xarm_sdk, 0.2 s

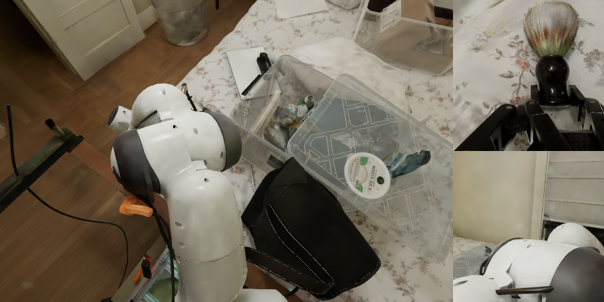R 343 409 18, 31 -52 -80, -85 -52 0, 37. Camera 84 53 965, 35 24 -91, 57 -82 0
arm.set_servo_cartesian([343.2, 408.8, 18.4, 179.8, -37.1, -58.5])
arm.set_gripper_position(356)

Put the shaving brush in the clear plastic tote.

arm.set_servo_cartesian([343.9, 393.0, 39.9, 179.8, -37.1, -72.9])
arm.set_gripper_position(0)
